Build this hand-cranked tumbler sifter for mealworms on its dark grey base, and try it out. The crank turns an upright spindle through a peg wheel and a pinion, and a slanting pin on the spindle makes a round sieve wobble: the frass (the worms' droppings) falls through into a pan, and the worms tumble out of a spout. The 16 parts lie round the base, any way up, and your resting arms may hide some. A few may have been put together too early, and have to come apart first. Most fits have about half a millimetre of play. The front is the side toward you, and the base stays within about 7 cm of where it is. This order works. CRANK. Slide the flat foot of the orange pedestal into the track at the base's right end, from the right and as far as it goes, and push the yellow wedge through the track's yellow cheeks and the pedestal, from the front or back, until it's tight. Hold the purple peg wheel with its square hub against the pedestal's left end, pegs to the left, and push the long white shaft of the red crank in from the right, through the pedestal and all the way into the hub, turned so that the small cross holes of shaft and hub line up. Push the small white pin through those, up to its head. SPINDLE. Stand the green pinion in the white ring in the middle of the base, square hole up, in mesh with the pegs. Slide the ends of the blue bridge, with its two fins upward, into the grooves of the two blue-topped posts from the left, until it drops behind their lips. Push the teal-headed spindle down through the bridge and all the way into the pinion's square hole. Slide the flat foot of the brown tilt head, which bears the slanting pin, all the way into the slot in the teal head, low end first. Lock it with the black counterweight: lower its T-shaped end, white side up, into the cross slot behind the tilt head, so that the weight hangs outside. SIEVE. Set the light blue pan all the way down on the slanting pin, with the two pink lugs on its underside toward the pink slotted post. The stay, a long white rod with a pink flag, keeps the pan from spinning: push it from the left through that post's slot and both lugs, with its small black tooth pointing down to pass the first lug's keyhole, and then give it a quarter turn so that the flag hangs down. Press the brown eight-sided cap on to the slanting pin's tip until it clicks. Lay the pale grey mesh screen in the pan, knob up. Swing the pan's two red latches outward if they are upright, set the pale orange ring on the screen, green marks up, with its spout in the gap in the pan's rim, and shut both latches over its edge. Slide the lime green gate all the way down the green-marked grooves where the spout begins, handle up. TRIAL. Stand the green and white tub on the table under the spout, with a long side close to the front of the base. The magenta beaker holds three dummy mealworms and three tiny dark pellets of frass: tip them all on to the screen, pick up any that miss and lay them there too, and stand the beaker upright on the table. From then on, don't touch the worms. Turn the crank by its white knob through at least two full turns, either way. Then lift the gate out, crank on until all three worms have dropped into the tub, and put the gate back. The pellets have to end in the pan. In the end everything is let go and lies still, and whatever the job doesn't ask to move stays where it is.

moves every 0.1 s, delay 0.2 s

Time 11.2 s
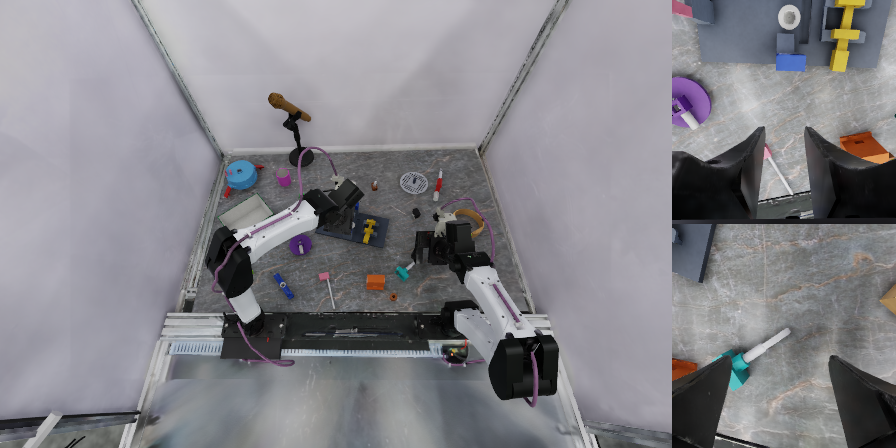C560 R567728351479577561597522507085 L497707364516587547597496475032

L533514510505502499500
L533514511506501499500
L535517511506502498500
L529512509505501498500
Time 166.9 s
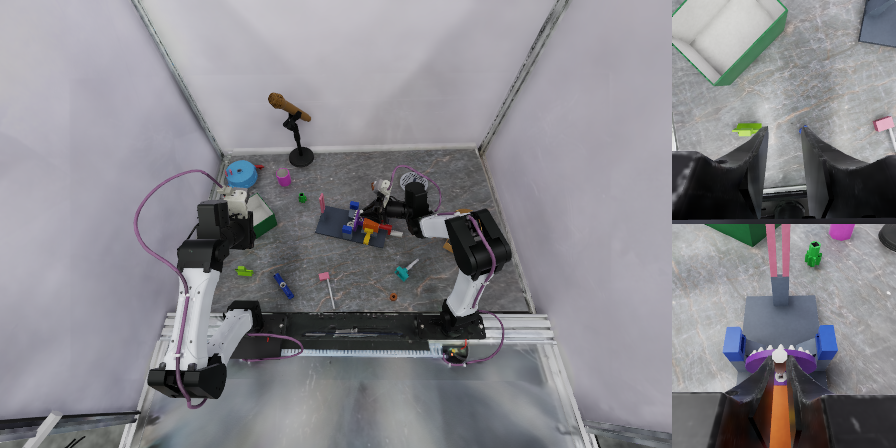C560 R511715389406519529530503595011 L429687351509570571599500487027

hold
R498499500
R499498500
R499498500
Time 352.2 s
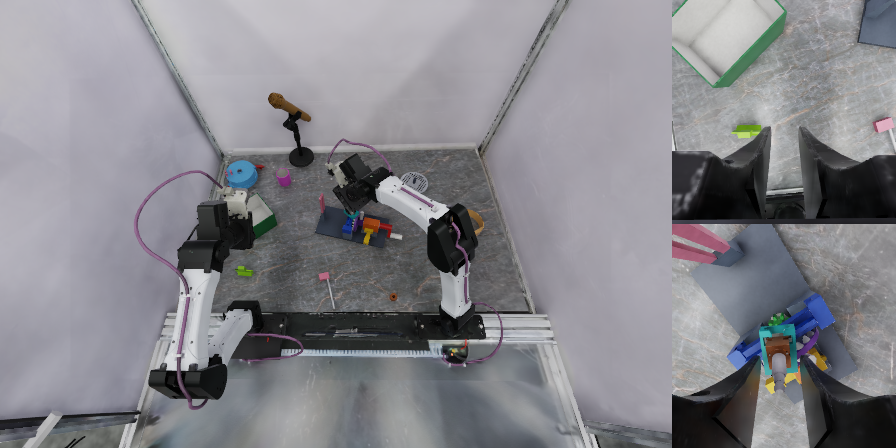C560 R506714392467585541578500563035 L429687351510569571599500487022

R501505499
R501505499
R501505500
R500503500
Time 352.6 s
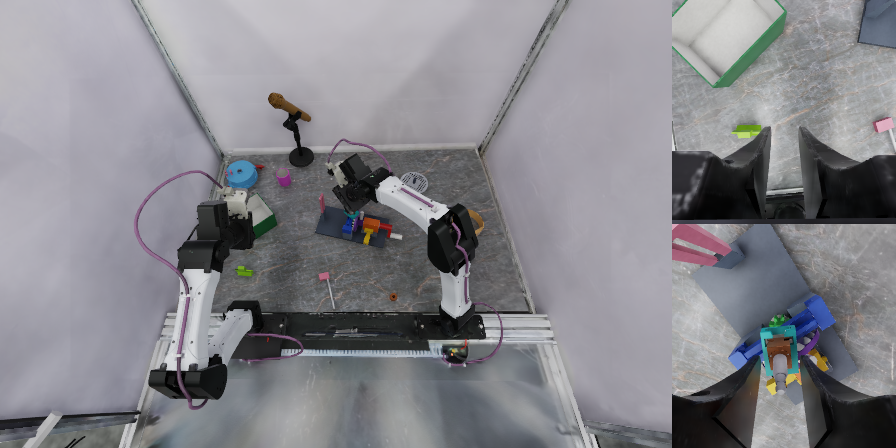C560 R505714392467585541578500563035 L429687351510569571599500487022

R500503500
R500503500
R500503500
R500503500
R500503500
R500502500
R500502500
R500502500
R500502500
R500502500
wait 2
R500500500500499500465
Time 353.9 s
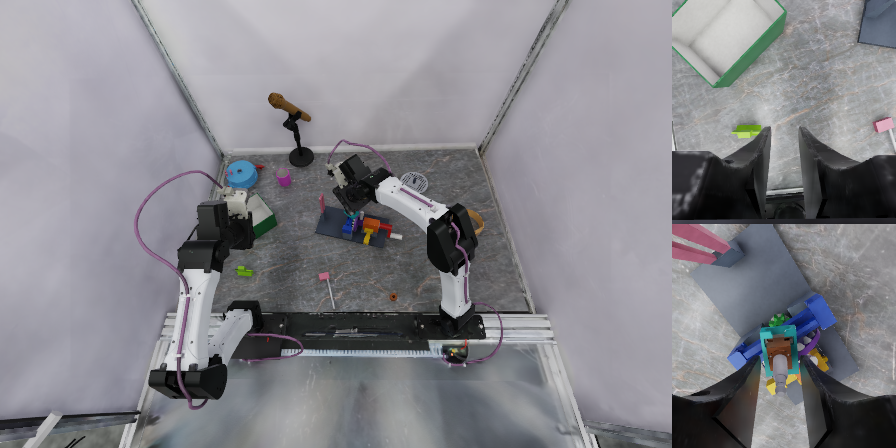C560 R505715392467585540578500563035 L429687351510569571599500487022

R500499500500499500465
R500499500500499500478
R500499500500500500481
R500499500500500500481
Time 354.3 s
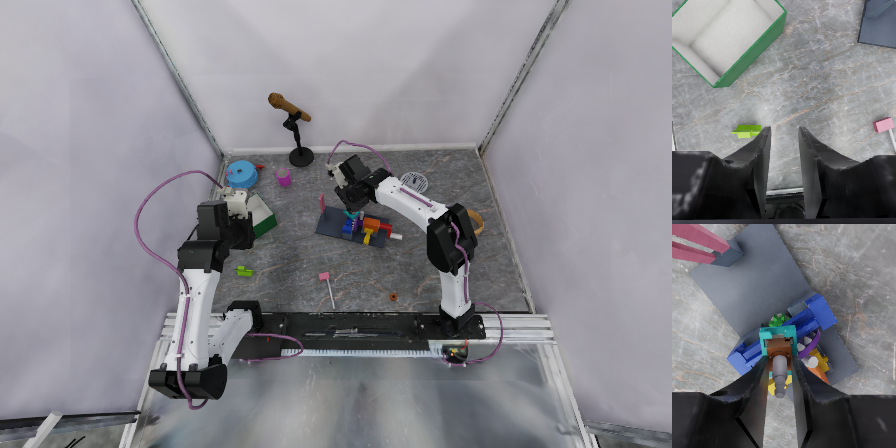C560 R505715392468586540578500563020 L429687351510569571599500487022

R500499500500500500481
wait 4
R505503494499500498490
R510506490498501496490
R510507489498501496490
R513510486497501494490
R516512483496502493490
R517513482495502493490
R517513482495502493490
R517513483495502493490
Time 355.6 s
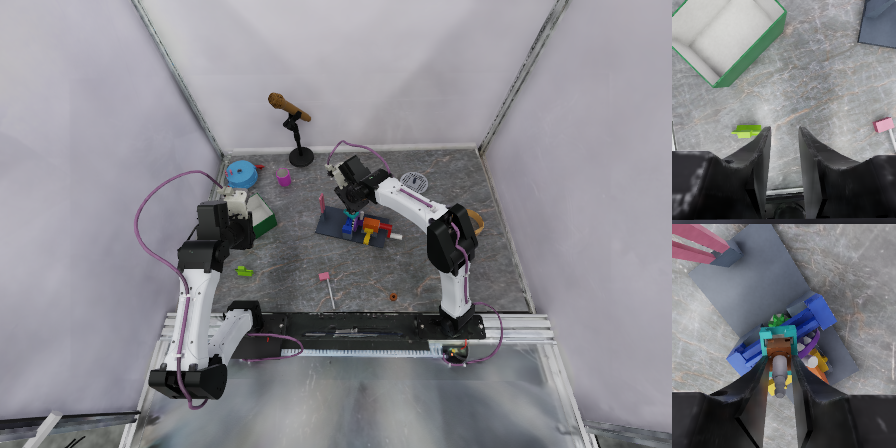C560 R506715392468585541578499563020 L429687351510569571599500487022

R517513483495502493490
R517513483496503493490
R517513483495503492490
R518513484495503492490
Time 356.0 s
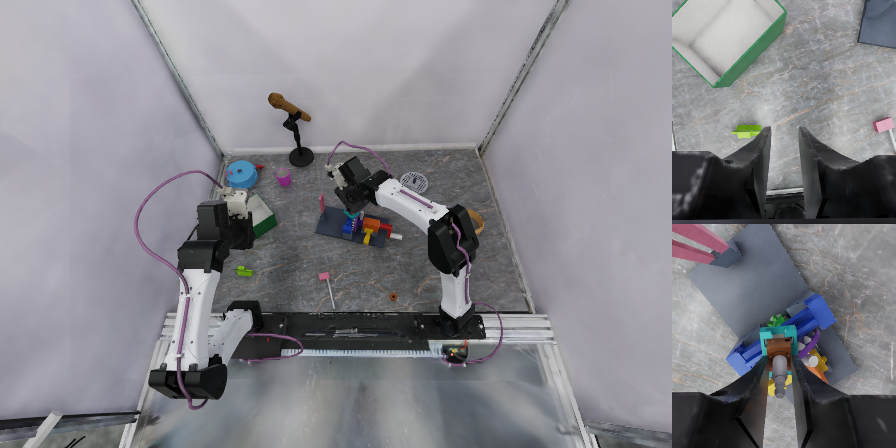C560 R506715391468585543578498563020 L429687351510569571599500487022

R517512486493502493490
R517512487492501494490
R517512487490500494490
R516512486489499494490
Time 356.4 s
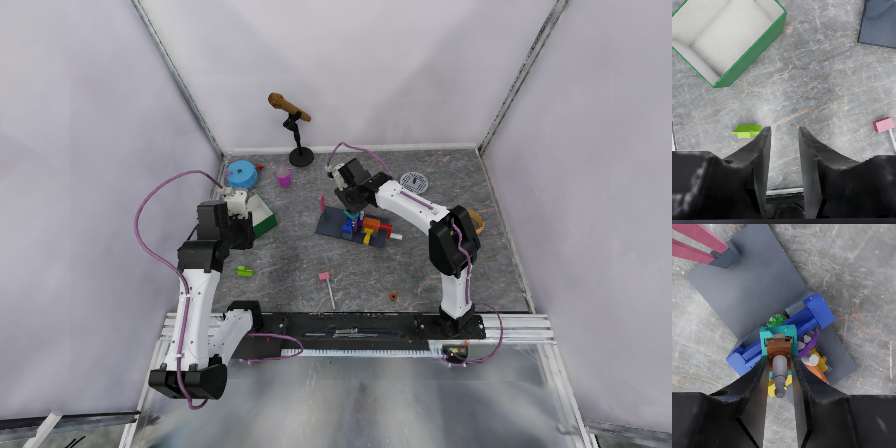C560 R506715391469584544579496562020 L429687351510569571599500487022

R515512485489499494490
R514512485489499494490
R509509490492499496490
R504505494495499498490
R504505494496499498490
R504505494495500498490
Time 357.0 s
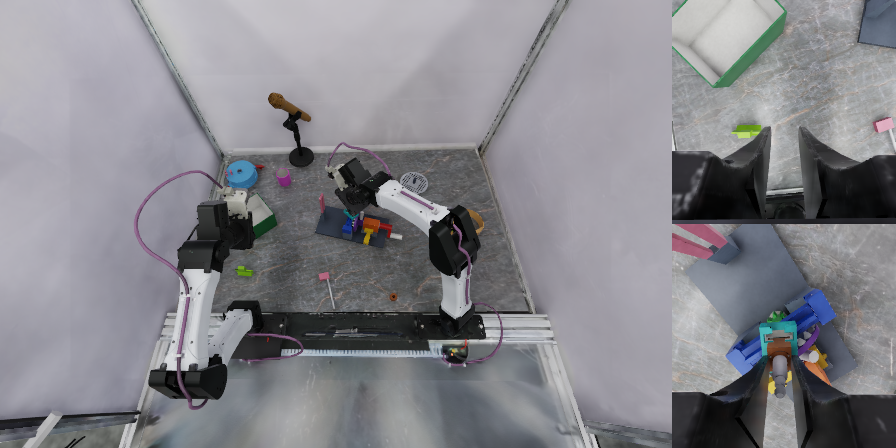C560 R506715391469585543578497562020 L429687351510569571599500487022

R505506494495500498490
R505505494495499498490
R505505494495499498490
R504506494495499498490
R504505494495499498490
R505505494496500498490
R504505494496500498490
R504505494497500498490
R504505495497500498490
R502503497498500499490
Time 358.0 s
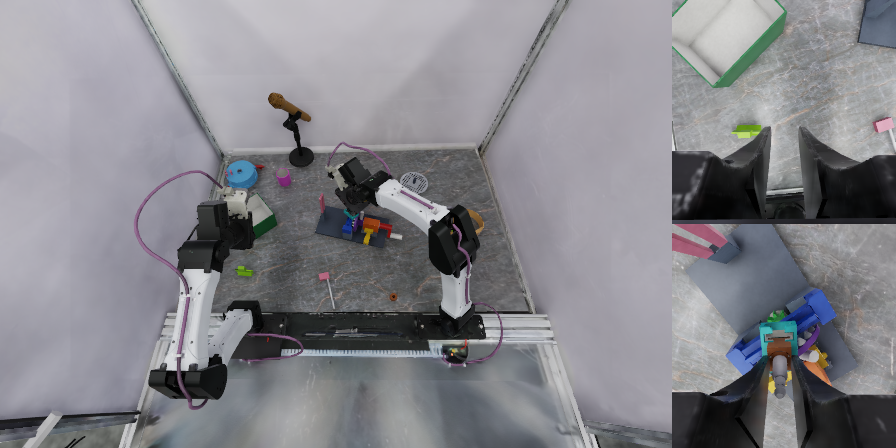C560 R506715391469585542578497562020 L429687351510569571599500487022

R500500500500500500490
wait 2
R500500500500500500518
R500500500500500500518
R500500500500500500516
R493495509504500503500
R494495509504500503500
R494495509504500503500
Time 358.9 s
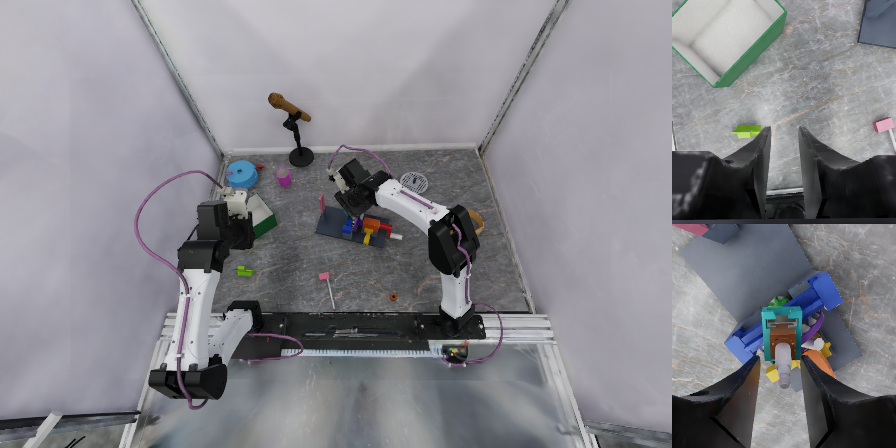C560 R508716388472588538578498562036 L429687351510569571599500487022

R494495509504500503500
R494495509504500503500
R494495509504500503500
R494495508504500503500
R494495508504500503500
R495496507503500502500
R497496504
R499495501
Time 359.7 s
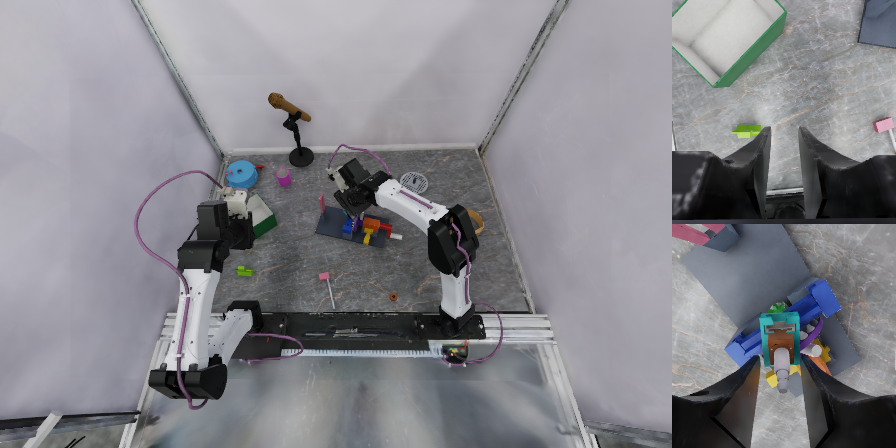C560 R507716389471587540578498562036 L429687351510569571599500487022

R500495500
R500495500
R500495500
R500496500
R500496500
R500497499
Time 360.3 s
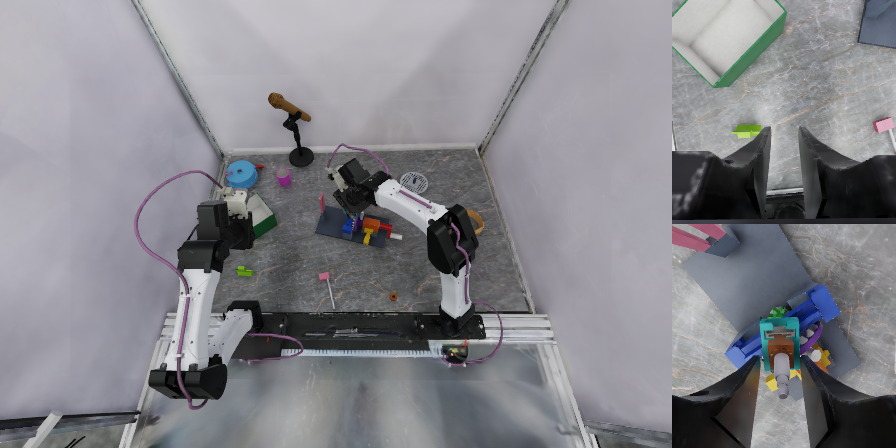C560 R507716390470587540578498562036 L429687351510569571599500487022

R501497499
R501498499
R501498499
R501498499
R501498499
R501499499
R501499499
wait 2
R502495497
R503492495499500500500
R505485492
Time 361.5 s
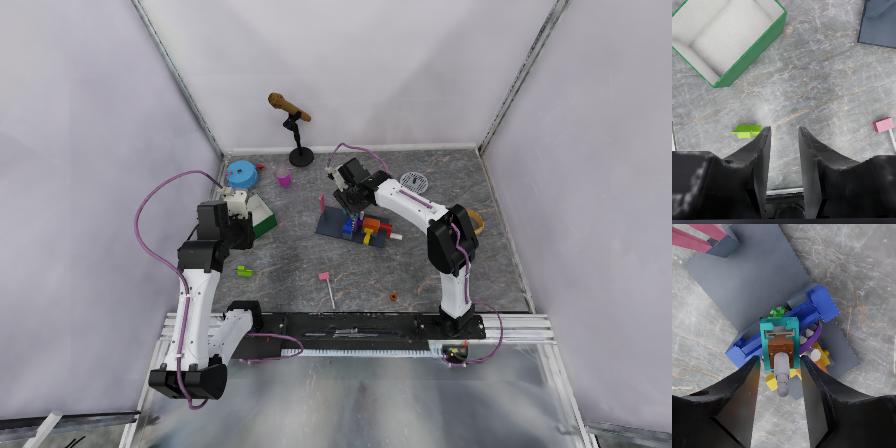C560 R507716390470587540578498562036 L429687351510569571599500487022

R507478490
R509470487500502500500
R511466484
R516476480498507498508
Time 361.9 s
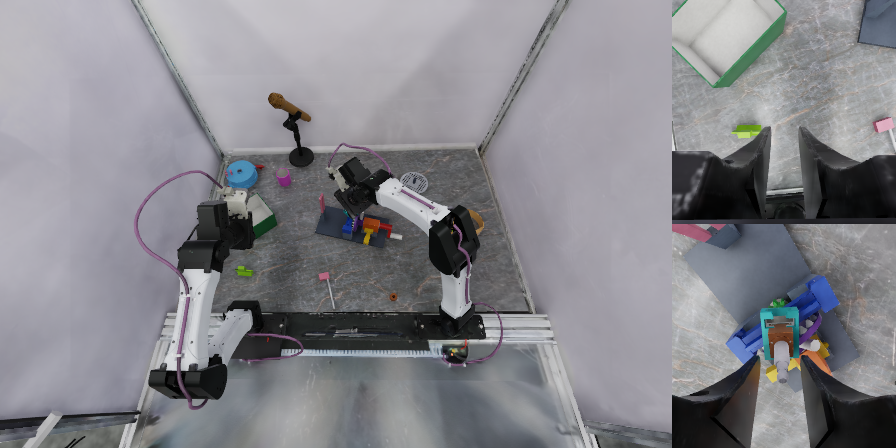C560 R508713388471587539578498562036 L429687351510569571599500487022

R521488474495510496508
R525500476494517494506
R527508478494522493500
R528516482495526491500
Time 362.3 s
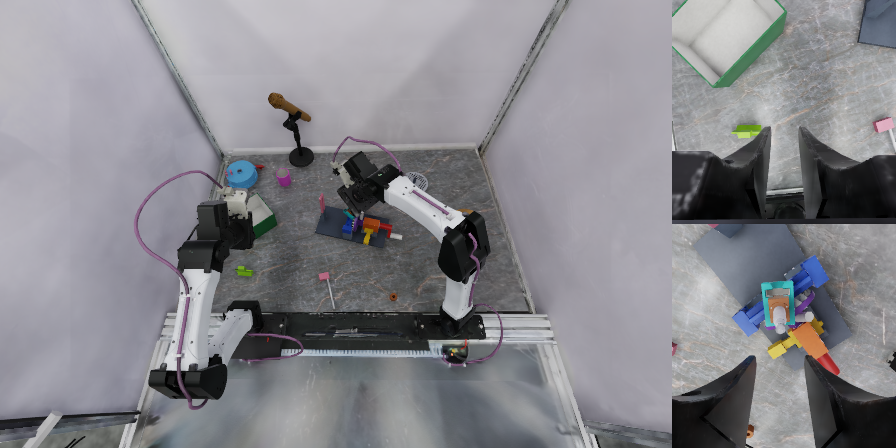C560 R512704384473587540580498559043 L429687351510569571599500487022

R530521483495529490500
R532527489496531490500
R535530494497532489500
R536530498499533489500
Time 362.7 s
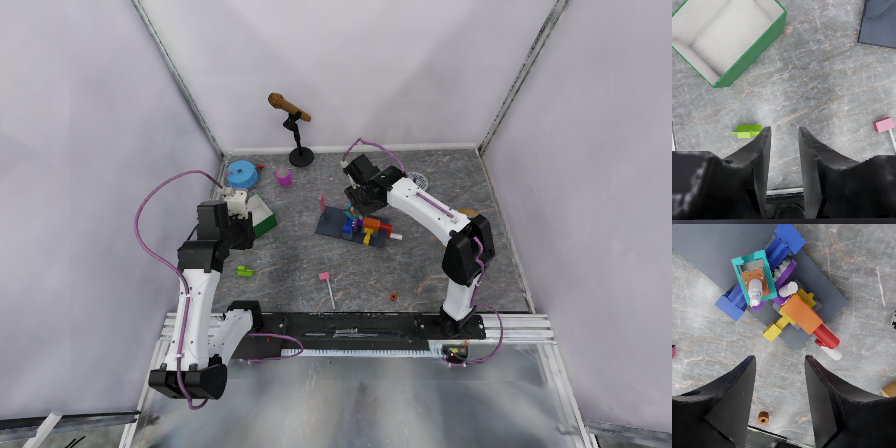C560 R519705380486590542591495541043 L429687351510569571599500487022

R536528501500534489500
R536530503501534489500
R538533504502534488500
R540537505502534487500
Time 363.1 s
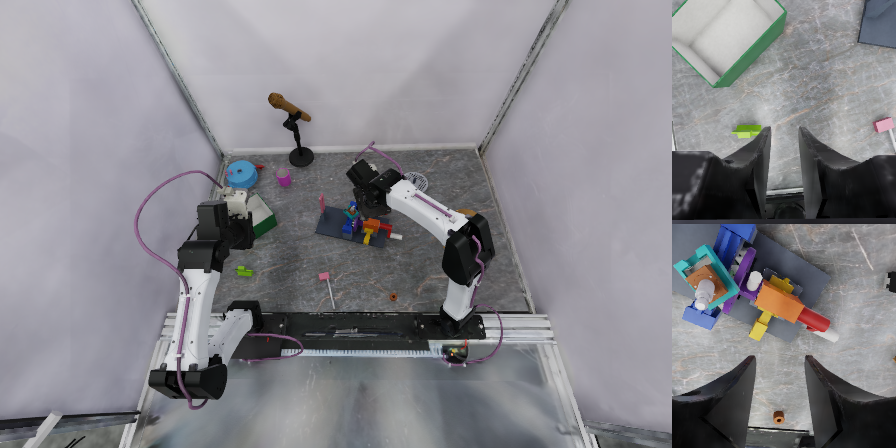C560 R526708379502589545598490516043 L429687351510569571599500487022

R540538504503533487500
R540537506504533487500
R541535506506532487500
R540534508508531487500
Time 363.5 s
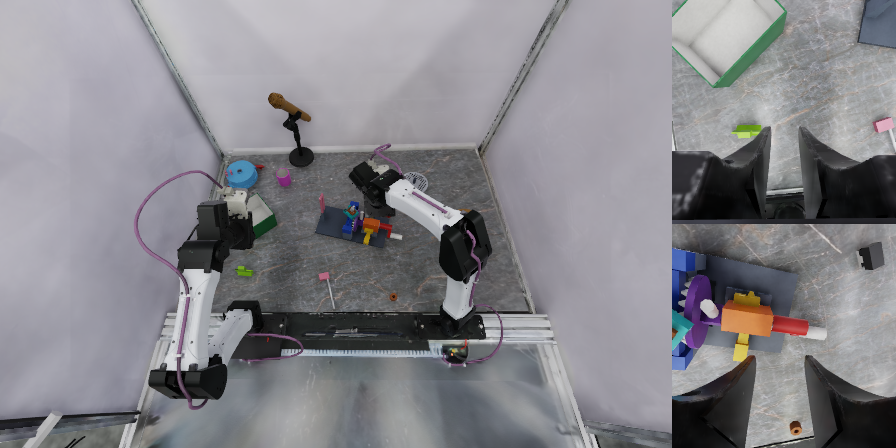C560 R534712381520587545598484487043 L429687351510569571599500487022

R541535509509531487500
R540534510511530487500
R539534511513530487500
R539533510514529486500
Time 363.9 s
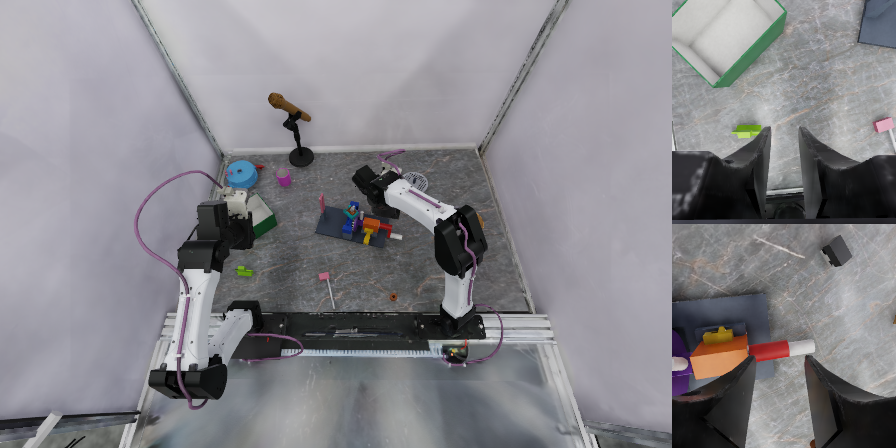C560 R543718383537582544590480461043 L429687351510569571599500487022

R539532509516528485500
R539531508517526485500
R540530506518525484500
R539528504520523484500
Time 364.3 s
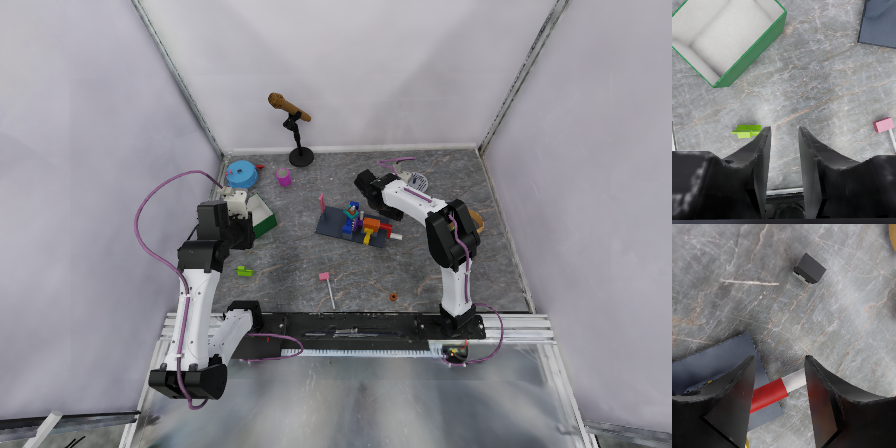C560 R550724386554573542575481437043 L429687351510569571599500487022

R536525503520520484500
R529521500516515485500
R524518499517512485500
R520517498519510485500
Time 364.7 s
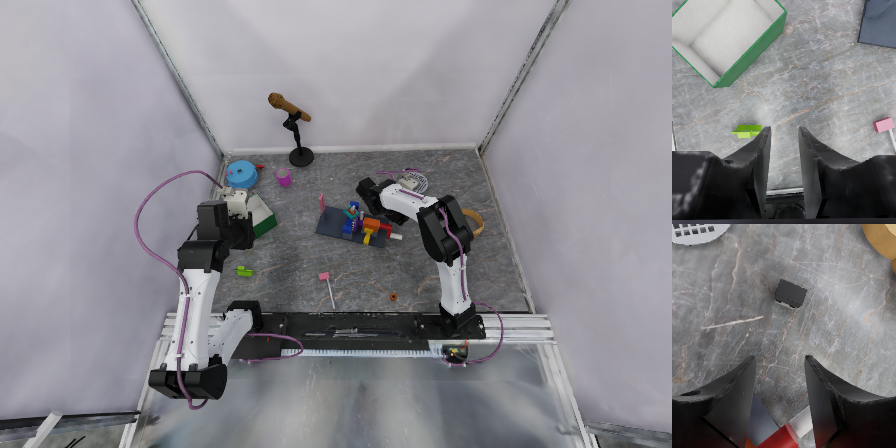C560 R557730388568561541560487421043 L429687351510569571599500487022

R518517496520508484500
R517517495519507484500
R512514494516504486500
R510510494514502487500
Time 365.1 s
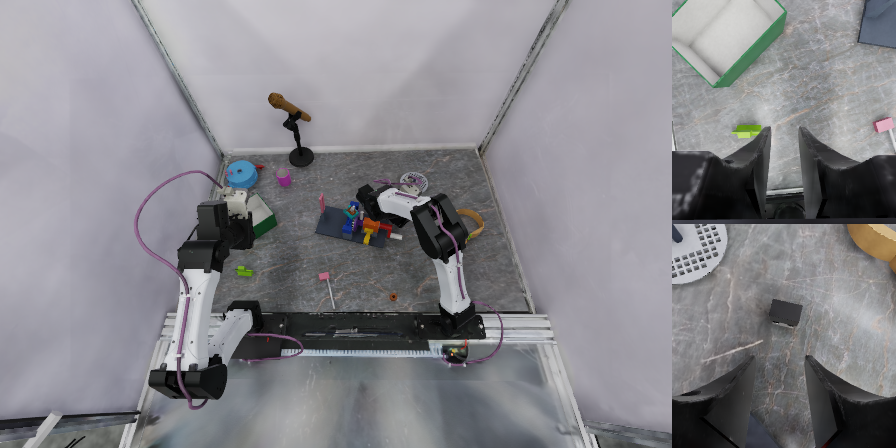C560 R560733390576549543550498413043 L429687351510569571599500487022

R508503496510501490500
R507498499508500492500
R507500497504500492500
R506501496502499492500
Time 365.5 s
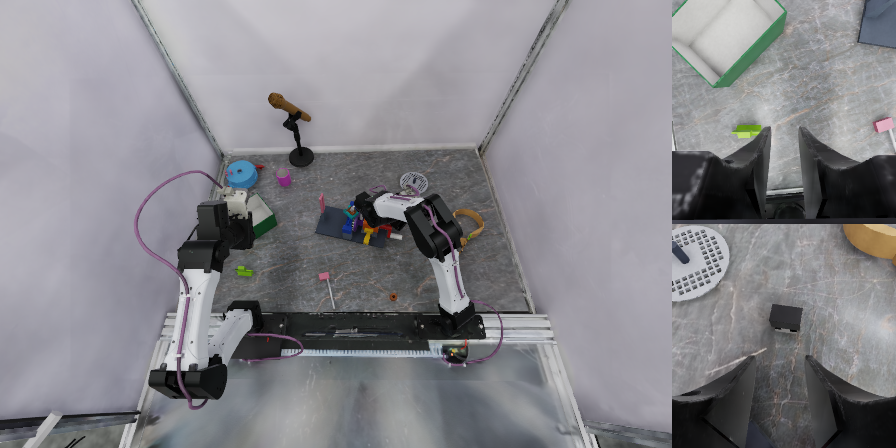C560 R560734390579541546547508412043 L429687351510569571599500487022

R507502495501499492500
R507502494500499492500
R507503494500499492500
R507502494500499492500
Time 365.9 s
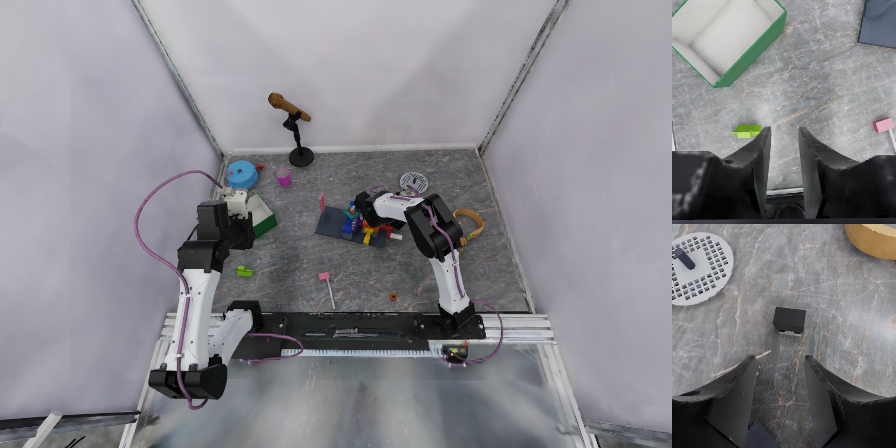C560 R560734391579539546546511412043 L429687351510569571599500487022

R507503493499499492500
R505504493499499493500
R504505494498500495500
R503505496498500497500
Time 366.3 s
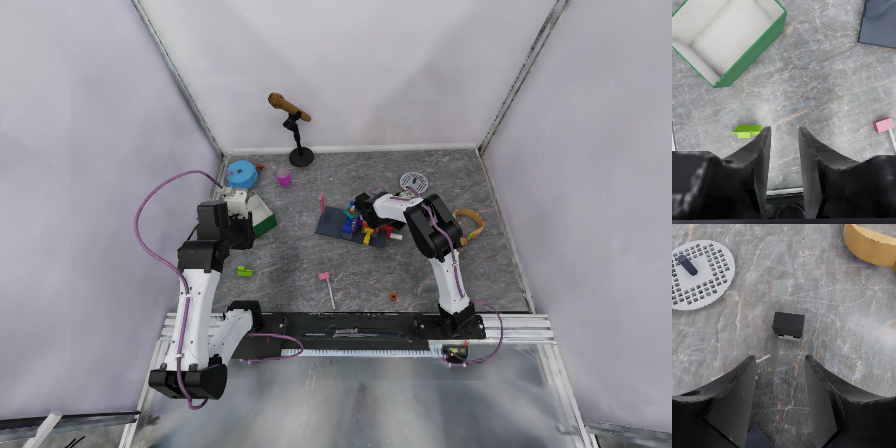C560 R561733391580536548547511412043 L429687351510569571599500487022

R502505496497500498500
R502505496496500498500
R502505496496500499500
R508507497495500499500
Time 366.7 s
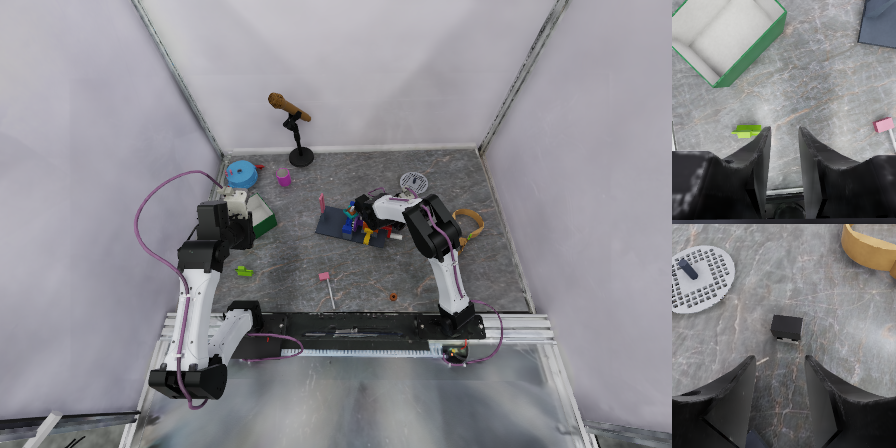C560 R562733391581533548547511413043 L429687351510569571599500487022

R513509498493500499500
R518511501493500500500
R517509507496500501500
R513505514500500504500
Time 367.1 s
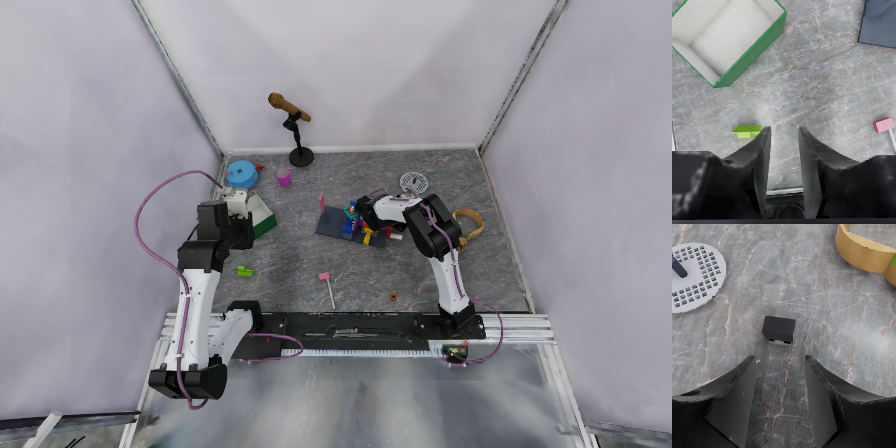C560 R564735389582533547548505412043 L429687351510569571599500487022

R510501517503500506500
R506497518505500506500
R503495519506500507500
R502492520507500507500
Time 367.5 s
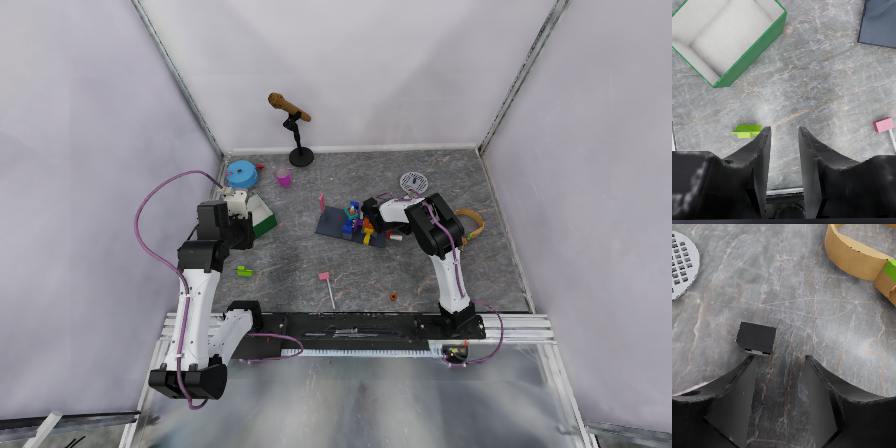C560 R569739388583533544548497412043 L429687351510569571599500487022

R503492520507500507500
R502492517507500506500
R499491515508501505500
R497490514508501505500
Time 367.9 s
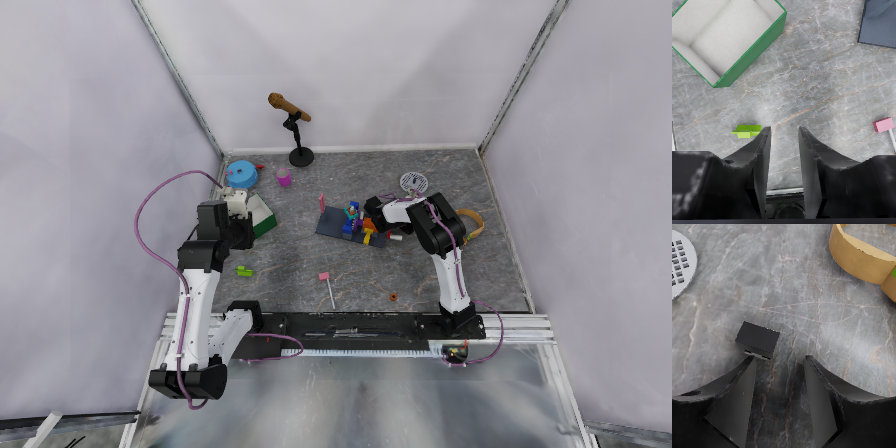C560 R571741389583533545548496413043 L429687351510569571599500487022

R497490513508501505500
R497490513508501505500
R497490513508501505500
R497490513508501505500
R498490513508501505500
R498490512507501505500
R498490510506501504500
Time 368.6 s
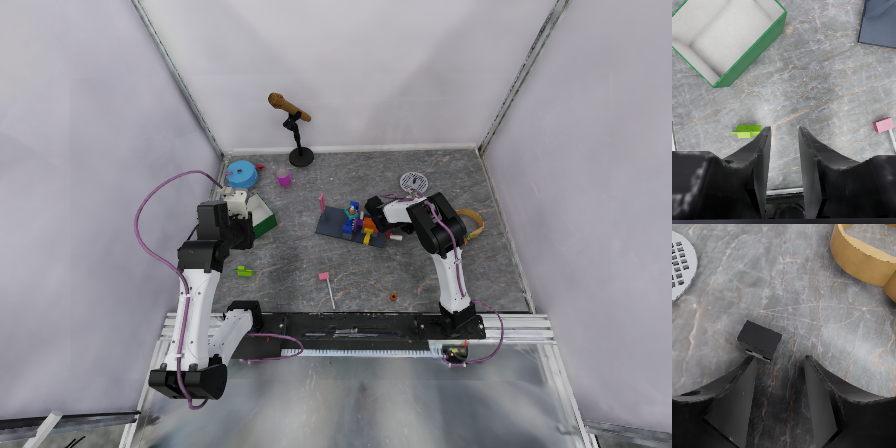C560 R571741390583533545549497413043 L429687351510569571599500487022

R499491508504500503500
R498491506503500503500
R498491504502499502500
R498493502
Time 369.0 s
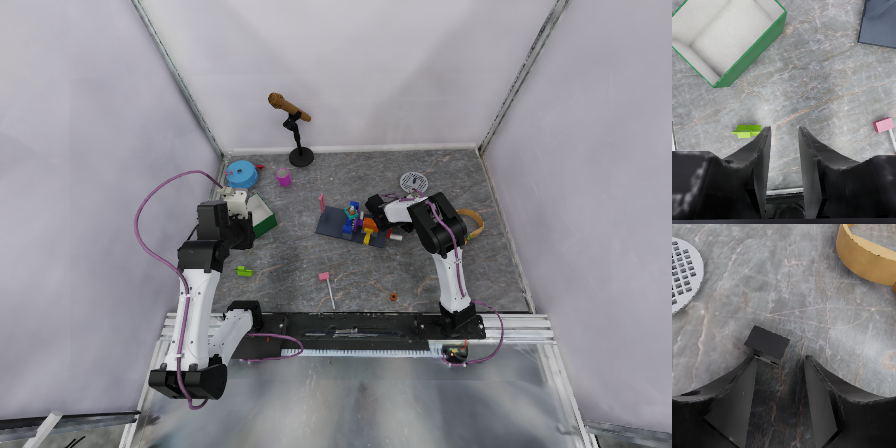C560 R571741392583533546548502412043 L429687351510569571599500487022

R499497500
R500502498
R500504498
R500504498
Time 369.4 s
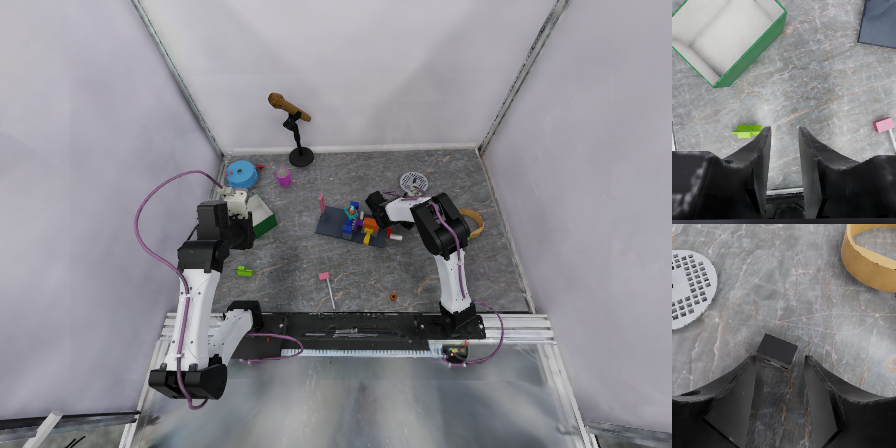C560 R571738393582533547548505413043 L429687351510569571599500487022

R500504498
R500504498
R500504498
R500504498
R500503498
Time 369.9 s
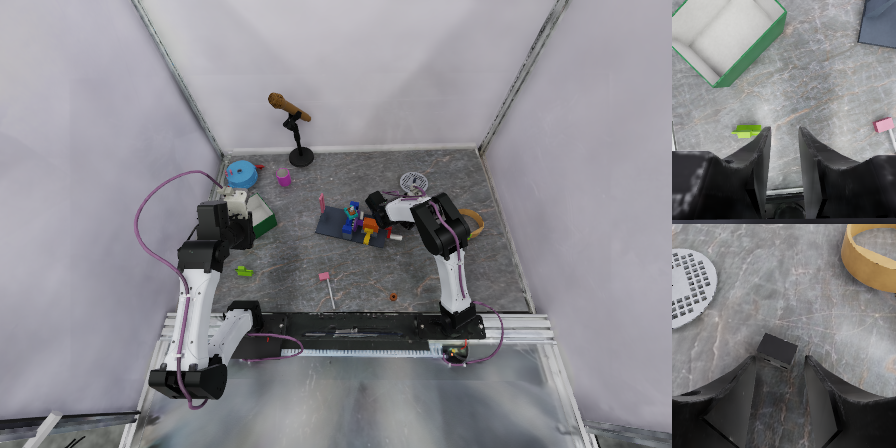C560 R571738393582533547548505413043 L429687351510569571599500487022

R501503498
R501503498
R501503498
R501503498
R501502499499500500460
R500502499500500500460
R500501500500500500470
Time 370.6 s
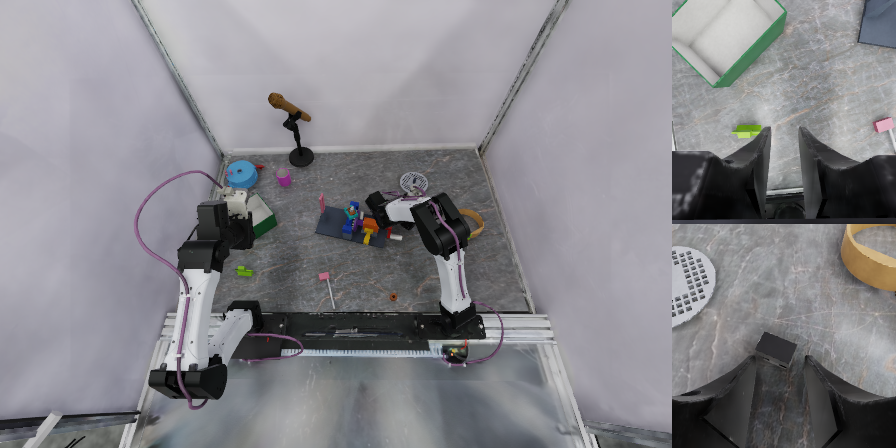C560 R571738393582534547548505413037 L429687351510569571599500487022

hold
hold
hold
hold
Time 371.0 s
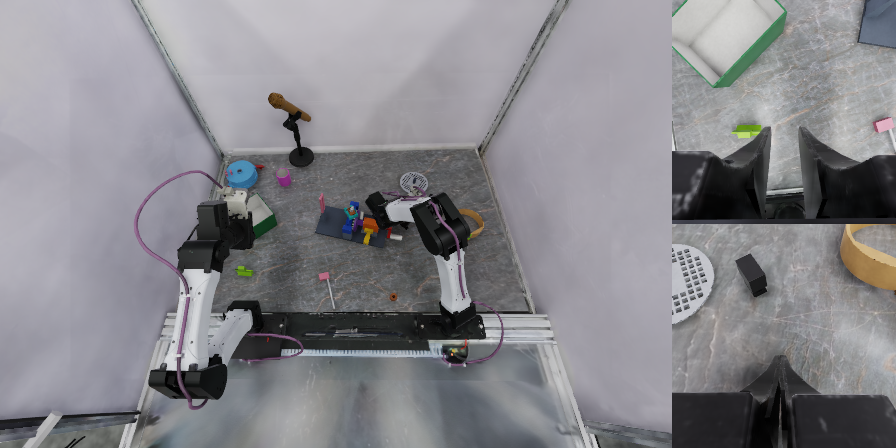C560 R571738393582534547548504413000 L429687351510569571599500487022

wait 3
R500500500500501500540
R500500500500501500540
R500500500500500500540
R500500501500500500515
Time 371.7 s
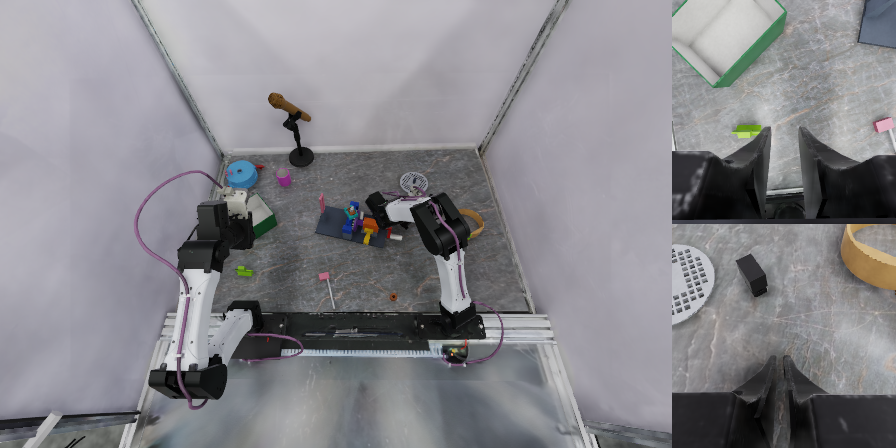C560 R571738393581534547548505413023 L429687351510569571599500487022

R500500501500500500511
hold
hold
hold
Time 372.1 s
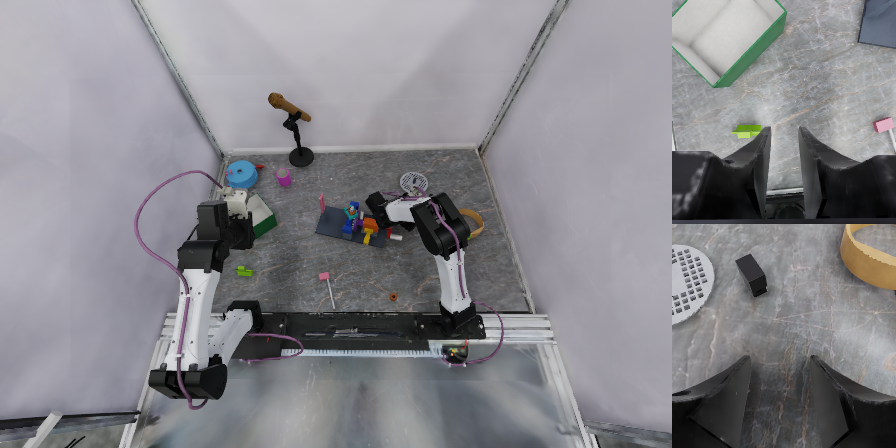C560 R571738393582534547548505413052 L429687351510569571599500487022

hold
R493498501501500500500
R486495502503500500500
R481491500503500500500
R479488496504500499500
R479486492503499499500
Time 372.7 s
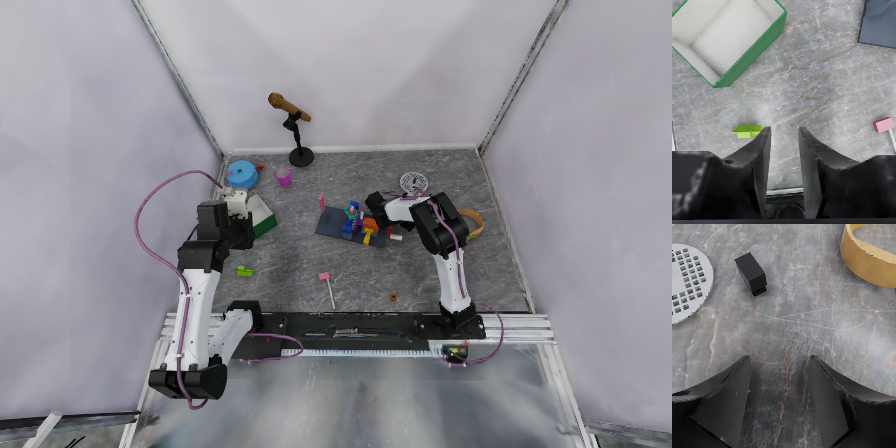C560 R570739393582534546547505412052 L429687351510569571599500487022

R483487491503500498500
R488488491503500498500
R490489493503500498500
R491489494502500498500
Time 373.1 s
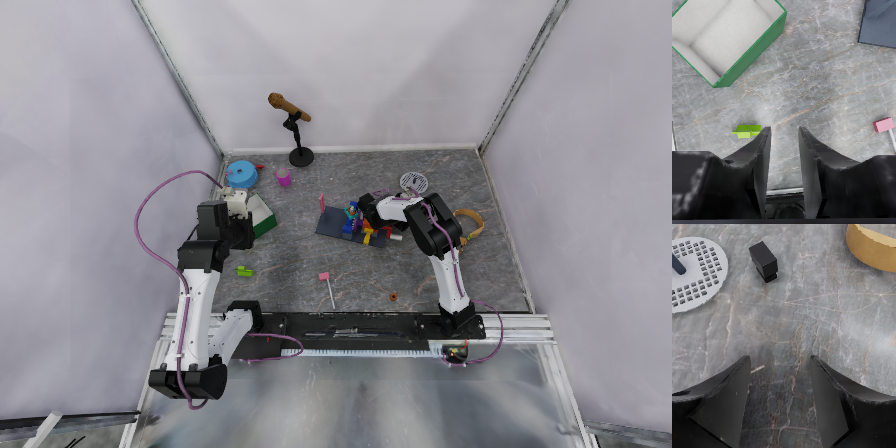C560 R564737392581534547548507412052 L429687351510569571599500487022

R491489496
R494492496
R498495494500499499500
R498497493
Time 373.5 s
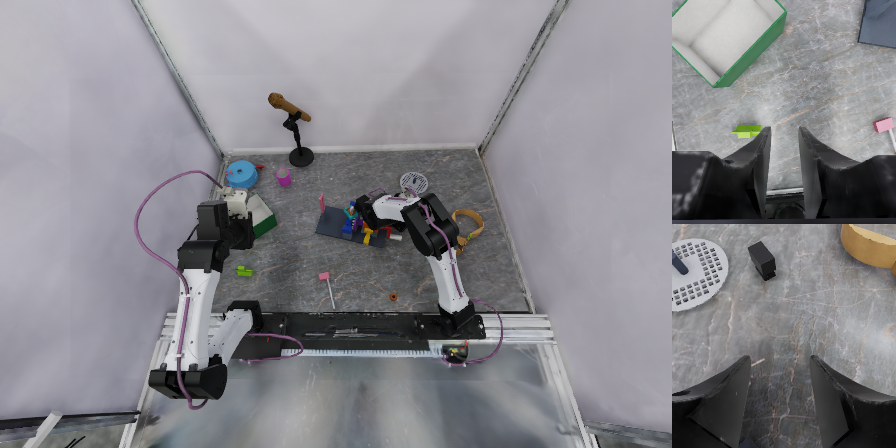C560 R562735391582534546546508412052 L429687351510569571599500487022

R498497493
R498497494
R498497494
R498497494
R498497494
R498497494
R498497495
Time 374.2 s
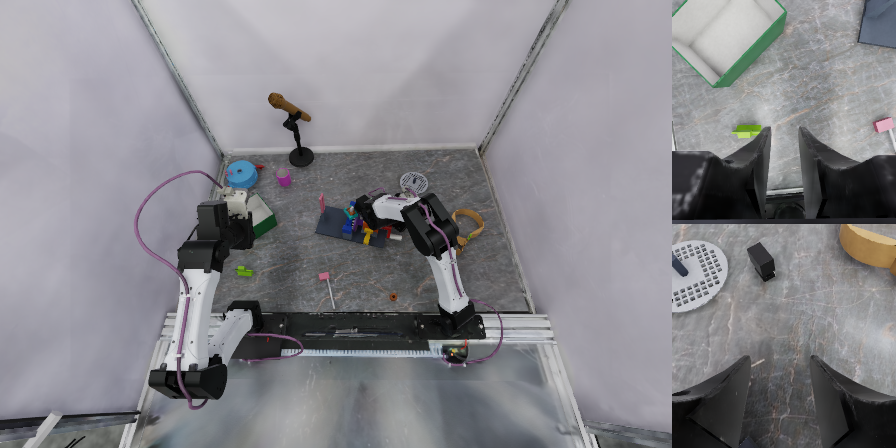C560 R563735391582534546546509412052 L429687351510569571599500487022

R497496496
R497496497
R496497498
R496497499
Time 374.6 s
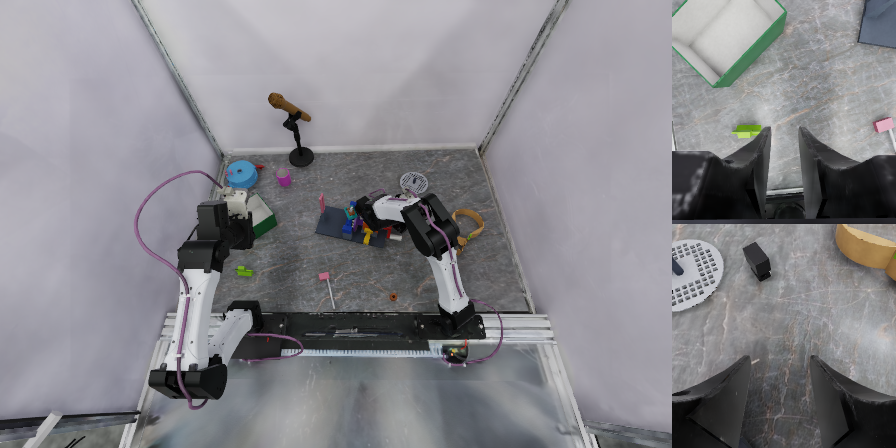C560 R563735390582533546546508412052 L429687351510569571599500487022

R496497500
R496498501
R497499502
R497499503
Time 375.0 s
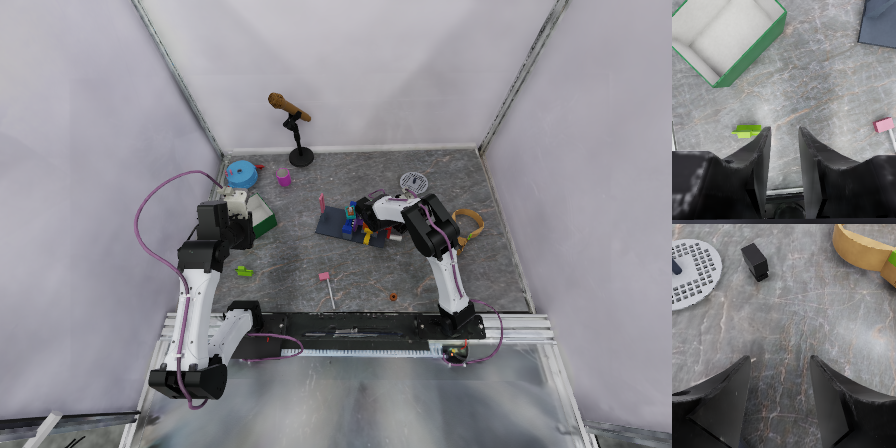C560 R563735389582533546547506412052 L429687351510569571599500487022

R496500503
R497500503
R500500503498501502500
R504501502494502503500
R507499502489502505500
R509497503485503507500
R512497503479503509500
